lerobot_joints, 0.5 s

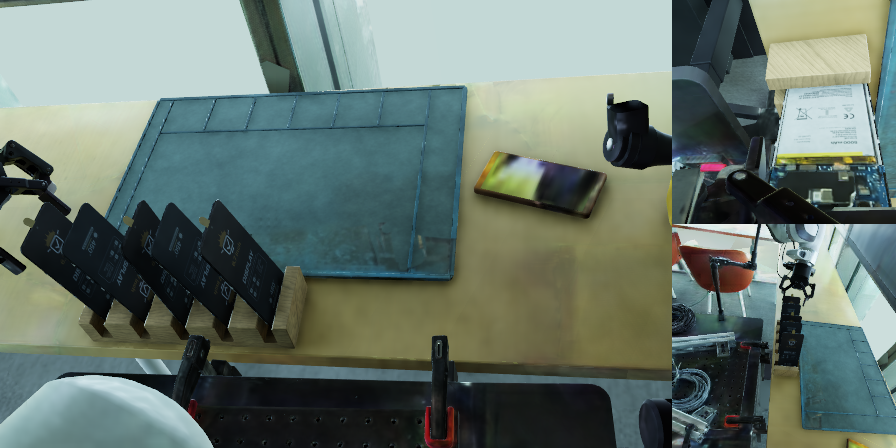R joints 73 50 -35 -89 8 102 136, 438 343 124, -16 -56 -81, 98 -16 -8, 88. Camera -4 -198 714, 61 25 -75, 17 -97 -19
{"j1.pos": 73.2, "j2.pos": 50.5, "j3.pos": -34.9, "j4.pos": -89.2, "j5.pos": 7.8, "j6.pos": 101.7, "j7.pos": 136.0, "grip.pos": 100}

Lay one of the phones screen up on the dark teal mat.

{"j1.pos": 61.8, "j2.pos": 53.7, "j3.pos": -32.6, "j4.pos": -79.4, "j5.pos": 14.8, "j6.pos": 103.9, "j7.pos": 130.0, "grip.pos": 100}
